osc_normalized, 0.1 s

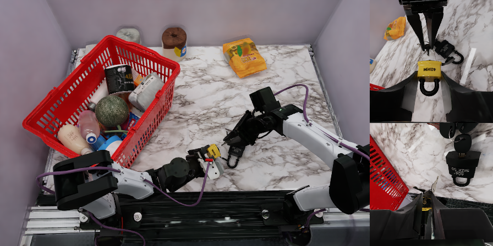R 238 -109 100, 21 47 -86, -54 -67 -50, 17. L 182 -37 106, 57 -81 -17, -76 -43 -48, 44. Camera -162 56 938, 49 -1 -87, -2 -100 0

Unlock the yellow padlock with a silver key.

[-0.006, 0.011, -0.002, 0.006, 0.005, 0.010, 1.00, 0.000, 0.000, 0.000, 0.000, 0.000, 0.000, 1.00]
